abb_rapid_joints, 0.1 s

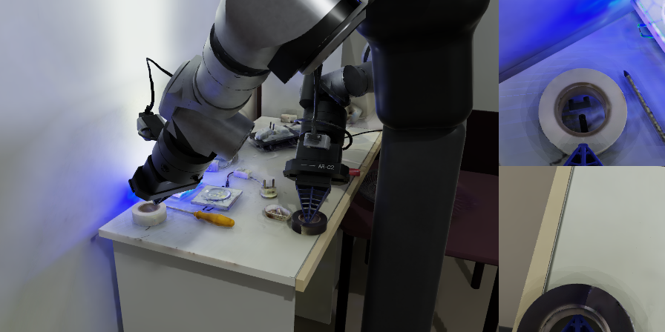R joints -18 -21 65 -107 -40 49 -127, 108 157 20, -12 77 -63, 99 15 0, 0. L joints -15 78 -52 -112 11 15 37, 368 256 53, 61 -38 -70, -53 -85 0, 0. Camera -98 907 444, 37 -85 -38, -92 -40 0
T_ROB_R: MoveAbsJ [-17.7,-21.0,65.4,-106.8,-40.3,49.4,-126.9], vmax, fine, tool0;
T_ROB_R: g_MoveTo 0.0;
T_ROB_L: MoveAbsJ [-15.5,77.6,-52.4,-111.9,10.8,15.3,37.1], vmax, fine, tool0;
T_ROB_L: g_MoveTo 0.0;

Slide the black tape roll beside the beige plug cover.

T_ROB_R: MoveAbsJ [-21.0,-16.6,64.9,-101.5,-41.9,49.8,-127.5], vmax, fine, tool0;
T_ROB_L: MoveAbsJ [-15.4,77.6,-52.4,-111.9,10.8,15.3,37.1], vmax, fine, tool0;
